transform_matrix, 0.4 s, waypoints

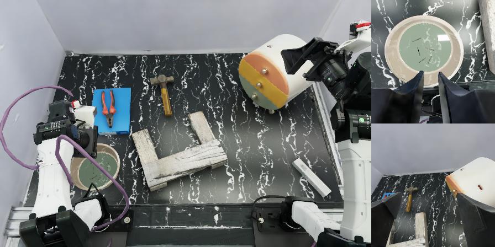R 329 -260 442, 97 25 -5, 21 -92 -34, 91. L 188 338 133, 38 -6 -92, -4 -100 4, 23. Camera -172 33 944, 50 0 -86, 1 -100 0
right matrix: 0.133 0.214 0.968 0.329 -0.316 -0.916 0.246 -0.260 0.939 -0.339 -0.054 0.442; gripper: 0.091
left matrix: 0.926 -0.041 0.376 0.188 -0.022 -0.998 -0.056 0.338 0.378 0.043 -0.925 0.133; gripper: 0.023

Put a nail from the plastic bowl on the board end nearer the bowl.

left matrix: 0.942 -0.071 0.329 0.188 -0.067 -0.997 -0.026 0.345 0.330 0.002 -0.944 0.111; gripper: 0.022
